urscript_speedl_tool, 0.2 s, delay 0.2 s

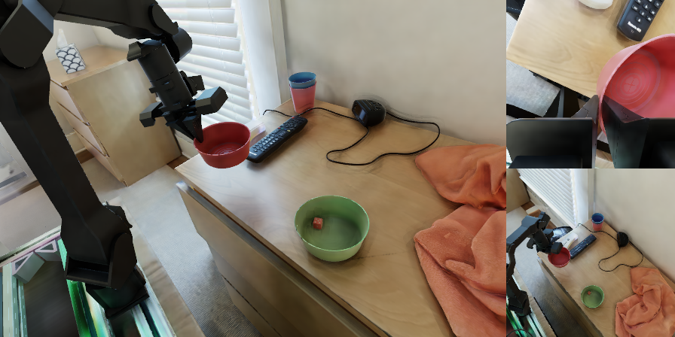R -172 311 532, 19 98 -4, 94 -19 -29, 1. Camera 430, -10 61 79, 99 17 0

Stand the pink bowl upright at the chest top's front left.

speedl(in_tool([0.052, -0.130, 0.116, -0.07, 0.02, -0.36]), a=5)
rq_move(255)
